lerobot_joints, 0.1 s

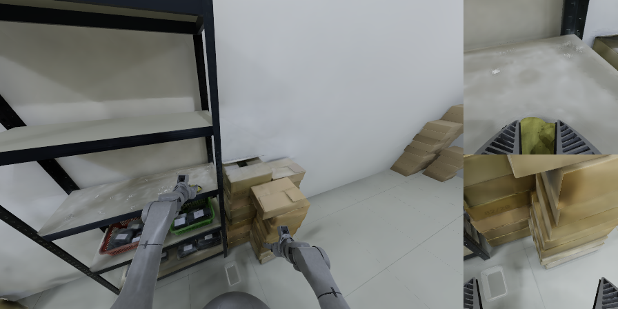R joints -68 0 0 -101 1 -54 -1, 435 -225 -219, 48 0 -88, -1 -100 0, 119. L joints 54 2 -3 -114 0 54 -2, 654 266 31, 83 2 -56, 2 -100 -1, 34. Base. Camera 59 25 635, 85 0 -53, 0 -100 0
{"right_j1.pos": -68.0, "right_j2.pos": 0.5, "right_j3.pos": -0.2, "right_j4.pos": -101.3, "right_j5.pos": 0.5, "right_j6.pos": -54.4, "right_j7.pos": -0.9, "right_grip.pos": 99, "left_j1.pos": 54.1, "left_j2.pos": 1.8, "left_j3.pos": -3.4, "left_j4.pos": -113.7, "left_j5.pos": -0.2, "left_j6.pos": 53.8, "left_j7.pos": -2.3, "left_grip.pos": 28, "forward.pos": 0.0, "left.pos": 0.0, "turn_left.pos": 0.0}

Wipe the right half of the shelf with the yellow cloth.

{"right_j1.pos": -68.0, "right_j2.pos": 0.5, "right_j3.pos": -0.2, "right_j4.pos": -101.3, "right_j5.pos": 0.5, "right_j6.pos": -54.4, "right_j7.pos": -0.9, "right_grip.pos": 99, "left_j1.pos": 53.2, "left_j2.pos": 0.9, "left_j3.pos": -2.3, "left_j4.pos": -112.8, "left_j5.pos": 0.2, "left_j6.pos": 53.8, "left_j7.pos": -1.3, "left_grip.pos": 30, "forward.pos": 0.0, "left.pos": 0.0, "turn_left.pos": 0.0}
